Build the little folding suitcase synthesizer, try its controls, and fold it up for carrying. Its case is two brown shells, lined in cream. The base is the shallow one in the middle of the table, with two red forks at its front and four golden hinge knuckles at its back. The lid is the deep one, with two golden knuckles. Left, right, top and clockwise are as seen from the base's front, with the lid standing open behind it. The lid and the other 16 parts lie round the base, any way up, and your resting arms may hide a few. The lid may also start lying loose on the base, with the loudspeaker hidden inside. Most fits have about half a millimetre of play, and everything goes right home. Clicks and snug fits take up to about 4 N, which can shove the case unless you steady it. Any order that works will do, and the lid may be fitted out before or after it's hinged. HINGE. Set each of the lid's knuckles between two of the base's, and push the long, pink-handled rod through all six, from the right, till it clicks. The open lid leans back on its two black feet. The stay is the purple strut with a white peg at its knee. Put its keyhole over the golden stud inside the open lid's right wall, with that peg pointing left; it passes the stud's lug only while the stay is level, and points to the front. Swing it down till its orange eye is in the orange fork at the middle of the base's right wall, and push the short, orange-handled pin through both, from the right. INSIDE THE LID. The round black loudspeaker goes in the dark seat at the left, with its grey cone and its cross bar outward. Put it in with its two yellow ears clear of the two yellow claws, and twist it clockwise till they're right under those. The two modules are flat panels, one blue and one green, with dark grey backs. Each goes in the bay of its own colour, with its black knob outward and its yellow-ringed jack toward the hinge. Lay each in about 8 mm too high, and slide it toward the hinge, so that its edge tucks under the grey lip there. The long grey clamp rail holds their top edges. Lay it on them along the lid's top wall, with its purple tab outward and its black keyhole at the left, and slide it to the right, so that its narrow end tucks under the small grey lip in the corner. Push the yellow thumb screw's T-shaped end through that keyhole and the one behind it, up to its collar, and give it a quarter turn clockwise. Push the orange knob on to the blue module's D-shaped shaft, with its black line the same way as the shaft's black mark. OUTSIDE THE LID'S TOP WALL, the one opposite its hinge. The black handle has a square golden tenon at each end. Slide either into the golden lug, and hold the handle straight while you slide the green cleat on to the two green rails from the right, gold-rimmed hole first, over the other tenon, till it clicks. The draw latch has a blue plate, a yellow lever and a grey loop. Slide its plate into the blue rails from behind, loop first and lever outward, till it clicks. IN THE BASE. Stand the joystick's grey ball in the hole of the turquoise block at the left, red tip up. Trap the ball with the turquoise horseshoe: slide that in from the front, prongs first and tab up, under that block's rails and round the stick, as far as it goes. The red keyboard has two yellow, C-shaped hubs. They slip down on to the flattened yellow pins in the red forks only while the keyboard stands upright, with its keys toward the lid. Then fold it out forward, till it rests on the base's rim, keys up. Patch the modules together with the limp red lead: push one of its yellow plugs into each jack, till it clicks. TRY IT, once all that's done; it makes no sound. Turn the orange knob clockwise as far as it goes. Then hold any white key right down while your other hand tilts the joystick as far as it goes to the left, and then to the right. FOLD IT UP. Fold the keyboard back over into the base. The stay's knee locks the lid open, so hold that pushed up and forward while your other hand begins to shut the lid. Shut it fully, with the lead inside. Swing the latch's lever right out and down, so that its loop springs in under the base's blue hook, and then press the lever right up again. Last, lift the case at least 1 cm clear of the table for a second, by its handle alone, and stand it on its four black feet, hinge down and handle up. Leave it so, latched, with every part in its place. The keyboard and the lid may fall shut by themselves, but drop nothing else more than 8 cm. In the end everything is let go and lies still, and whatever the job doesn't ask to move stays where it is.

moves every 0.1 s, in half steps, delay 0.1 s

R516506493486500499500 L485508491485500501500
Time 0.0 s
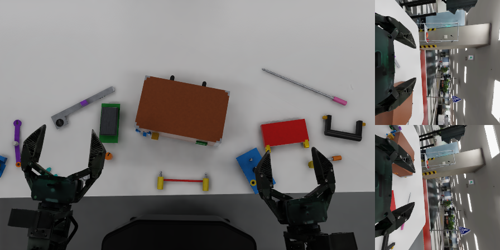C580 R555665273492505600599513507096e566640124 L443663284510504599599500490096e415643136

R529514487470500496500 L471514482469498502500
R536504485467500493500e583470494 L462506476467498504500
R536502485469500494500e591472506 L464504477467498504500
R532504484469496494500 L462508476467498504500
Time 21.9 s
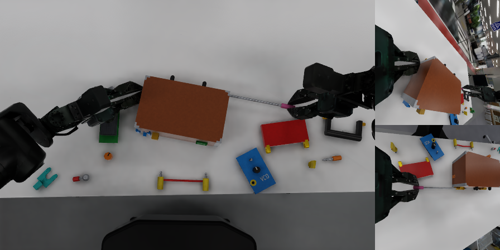C580 R570706298462592507520501598011e610610216 L474708310567558546542520412000e393625216

R483500503
R481500502
R483500503
R483500503
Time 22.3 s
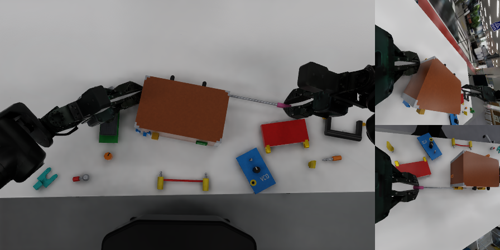C580 R567706299462592507520501598011e609611217 L474708310567558546542520412000e393625216

R483500503
R483500503
R483500503
R483500503
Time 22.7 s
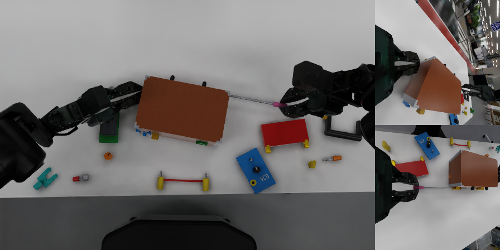C580 R565706299462592507520501598011e608611218 L474708310567558546542520412000e393625216

R483500503
R483500503
R483500503
R483502503
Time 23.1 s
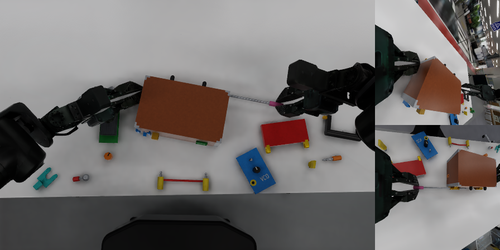C580 R562705300462592507520501598011e607611219 L474708310567558546542520412000e393625216

R483502503
R481500502
R479500504
R500500500500500500490
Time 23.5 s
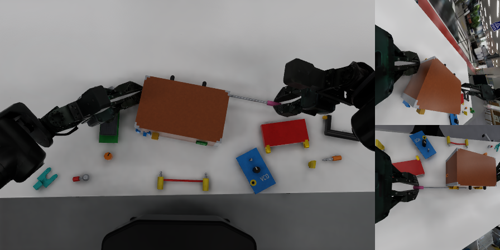C580 R561706300462592507521501598011e606612219 L474708310567558546542520412000e393625216

R500500500
hold
hold
hold
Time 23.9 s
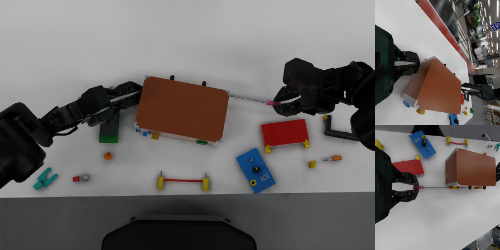C580 R561706300462592507520501598011e606612220 L474708310567558546542520412000e393625216

hold
R496502501
R492502500
R492502500
R494500499
R494500499
R494498499
